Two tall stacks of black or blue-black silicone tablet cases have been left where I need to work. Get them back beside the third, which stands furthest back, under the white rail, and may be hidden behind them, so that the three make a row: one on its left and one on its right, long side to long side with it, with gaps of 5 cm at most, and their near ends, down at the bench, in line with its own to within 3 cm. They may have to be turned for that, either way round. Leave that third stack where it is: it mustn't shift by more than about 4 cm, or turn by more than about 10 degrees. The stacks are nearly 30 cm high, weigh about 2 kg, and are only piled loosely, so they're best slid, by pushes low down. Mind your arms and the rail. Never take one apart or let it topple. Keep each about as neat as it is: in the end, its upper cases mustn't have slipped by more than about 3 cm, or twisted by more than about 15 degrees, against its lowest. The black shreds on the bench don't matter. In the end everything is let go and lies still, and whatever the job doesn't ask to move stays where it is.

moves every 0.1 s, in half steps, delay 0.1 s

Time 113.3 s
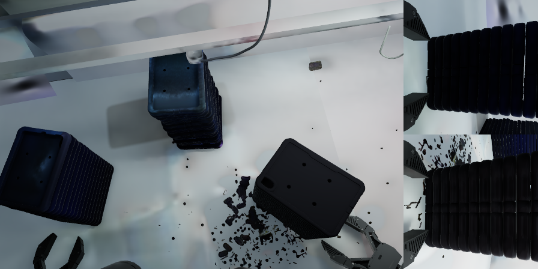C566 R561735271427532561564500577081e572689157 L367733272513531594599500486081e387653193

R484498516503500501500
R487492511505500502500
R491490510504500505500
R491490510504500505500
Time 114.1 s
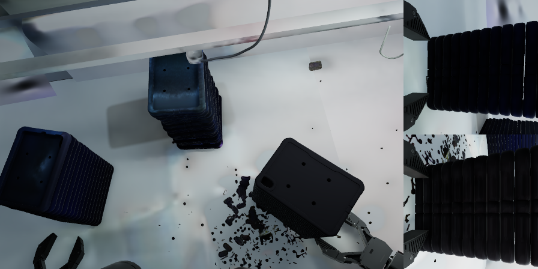C566 R556735276426527562564501576082e569690160 L367733272513531594599500486081e387653193

R482480515506500504500e507500502
R482480515508498504500
R484478514508498504500
R484478514505500502500
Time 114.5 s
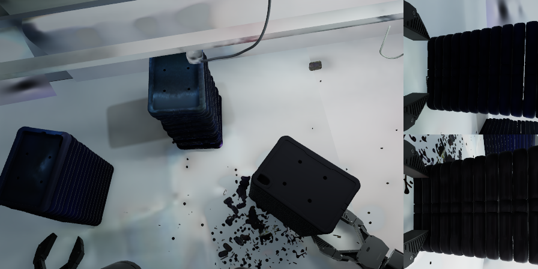C566 R554734277426525562565501576082e570690160 L367733272513531594599500486081e387653193

R484480514
R487480511
R490484508
R492484507
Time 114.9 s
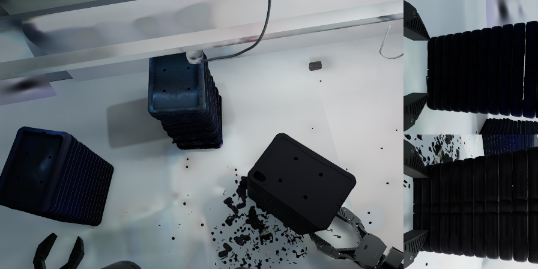C566 R553733278426525562565501576082e569691160 L367733272513531594599500486081e387653193

R492484507
R492484507
R492484507
R492484507
R492484507
R492484507
R492484507
R492484507
R492484507
R492484507
R487482505505502502500
R481482500505506502500
R473480496505512502500
R468478492505514502500
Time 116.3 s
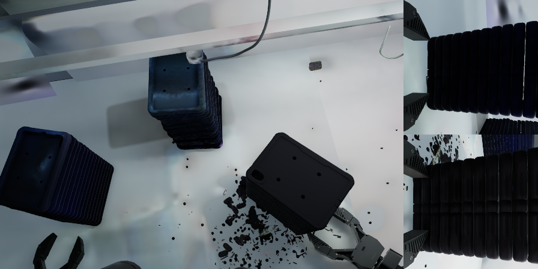C566 R551733278428525565567501574082e567690158 L367733272513531594599500486081e387653193

R461478490505520502500e468480450
R456480490505522502500e467474446
R449482488505520502500
R450482490505522502500
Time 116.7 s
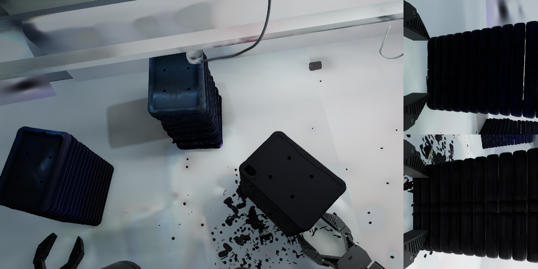C566 R545733276438525575577500564082e561686149 L367733272513531594599500486081e387653193

R449480492505524502500e464472457
R450476496505524502500e478470461
R449476499505520502500
R448476501506520504500
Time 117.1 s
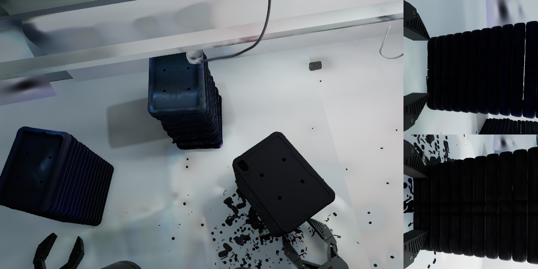C566 R537733274451526583586499551082e554682141 L367733272513531594599500486081e387653193

R451476504506522504500e476482481
R452474508505522502500e488484485
R451474511507520502500
R450474513508520504500
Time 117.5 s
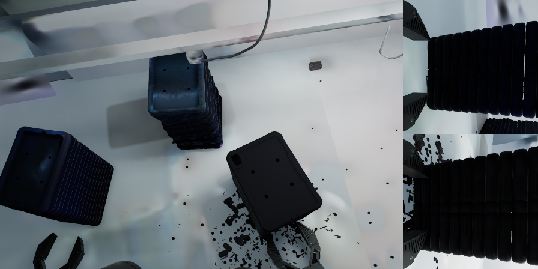C566 R529733273465527590593499537082e548678137 L367733272513531594599500486081e387653193

R453474518508522504500e478500503
R454476520506522504500e492504507
R456476526505518502500
R462476530507518502500
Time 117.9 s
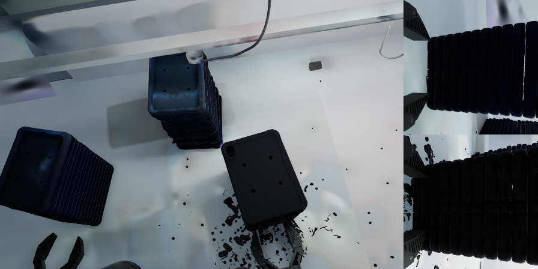C566 R519733275480526594598499521082e542678138 L367733272513531594599500486081e387653193

R475474526508510504500e505516515
R482472527508508504500e525520519
R483474531506508500500
R482470534507508502500
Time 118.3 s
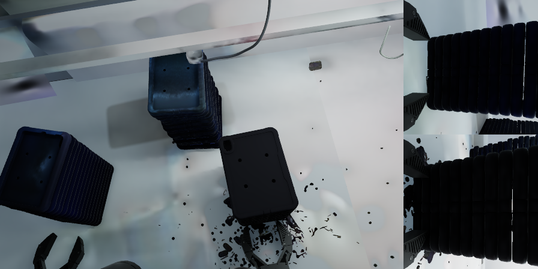C566 R515734278488527596599499512082e541680140 L367733272513531594599500486081e387653193

R489472525508504504500e521518518
R495474521507504502500e539522520
R495476523506504500500
R493474528507504502500
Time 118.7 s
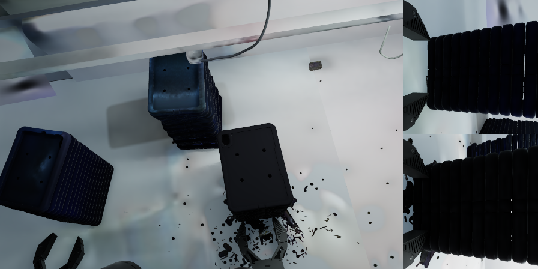C566 R513734280492527596600499509082e544683143 L367733272513531594599500486081e387653193

R495474527507504502500e520518523
R496474525507504502500e532520525
R498474526509502501500
R499472522509502501500
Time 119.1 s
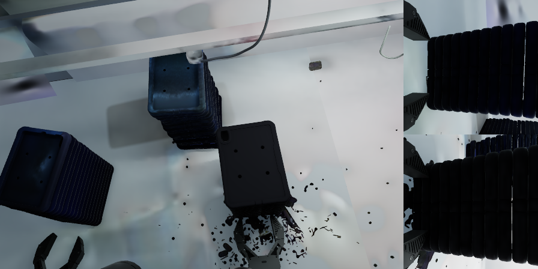C566 R511734283494527596600499507082e547686147 L367733272513531594599500486081e387653193

R501474516507502502500
R500472513507502502500
R502474512507502502500
R502474512507502502500
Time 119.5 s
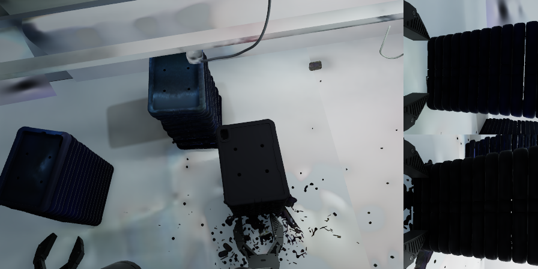C566 R511734284494526596600499506082e547686148 L367733272513531594599500486081e387653193

R502474512507500502500
R502476512505500502500
R502478512
R501480510
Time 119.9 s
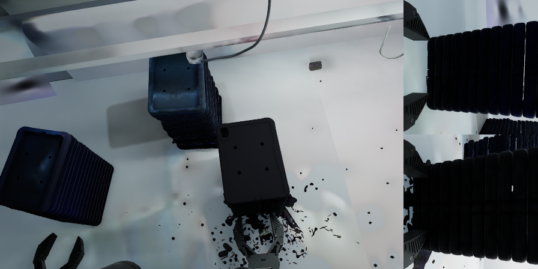C566 R511733284494526596600499506082e547686148 L367733272513531594599500486081e387653193

R503484508
R502486506
R502486506
R501492504
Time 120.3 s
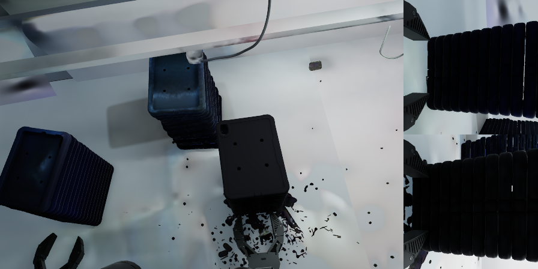C566 R511731285494525597600500507082e547686148 L367733272513531594599500486081e387653193

R501492504
R501494504
R501496504
R503496501
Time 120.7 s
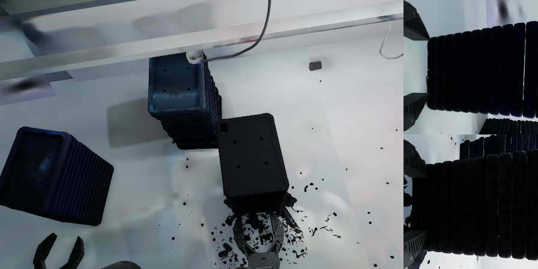C566 R511731285494524597600500506082e547686148 L367733272513531594599500486081e387653193

hold
hold
hold
hold
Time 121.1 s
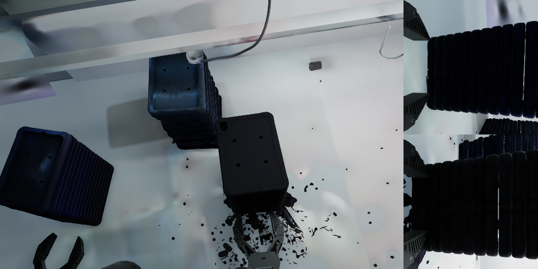C566 R511730285494524597600500506082e546687148 L367733272513531594599500486081e387653193

hold
R497502503502504499500
R492502507500508500500
R484506514499510498500
R481506517499512498500e502520535
R481508524498512501500e507526544
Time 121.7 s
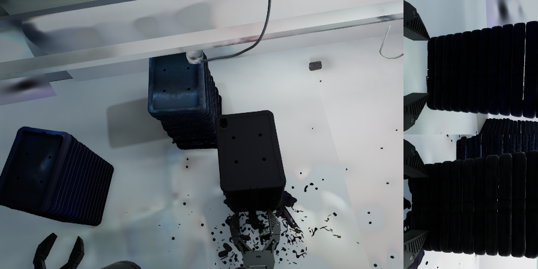C566 R510730286498523597600500502082e543687149 L367733272513531594599500486081e387653193

R477506531499510498500
R487504536499508498500
R494504538e509522545
R506506536e537524546
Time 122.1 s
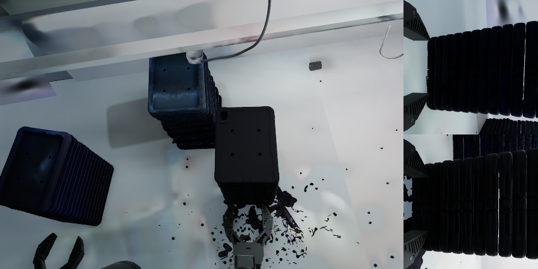C566 R506731292507524597600500493082e542691158 L367733272513531594599500486081e387653193

R513504538501494497500
R519502536501490497500
R522502535501490497500
R522500535501490497500e548512534
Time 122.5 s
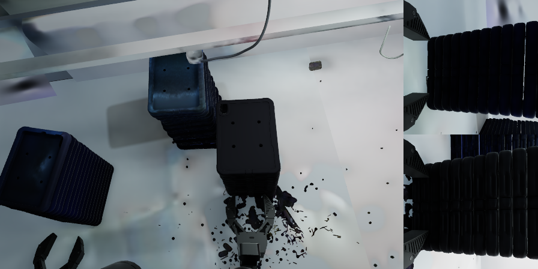C566 R508732299503524597600501497082e548695164 L367733272513531594599500486081e387653193

R523496536501492497500e552512539
R520494540501492497500
R516492541501494497500
R514496542501496497500
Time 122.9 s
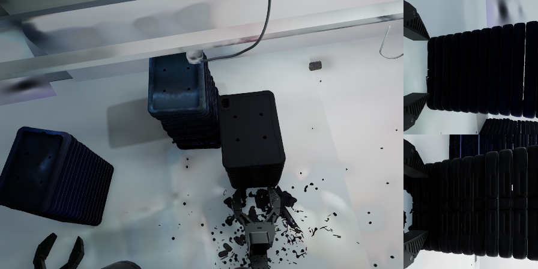C566 R512732304498524597600501502083e555696169 L367733272513531594599500486081e387653193

R512498540e520508540
R510500541501498497500e519506544
R508502542
R505502540
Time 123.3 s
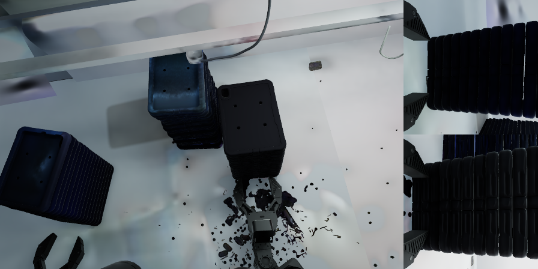C566 R513731312495523597600500505083e558698177 L367733272513531594599500486081e387653193

R504502541
R502502542
R502502542500502500500e508504548
R501502540e511502551
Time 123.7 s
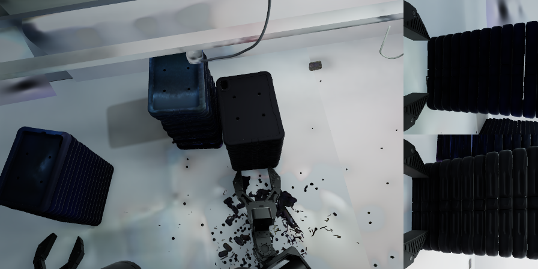C566 R513732320495523597600501505083e557699183 L367733272513531594599500486081e387653193

R502498542501502497500
R500496542
R500496542
R502500542499504498500e504498549
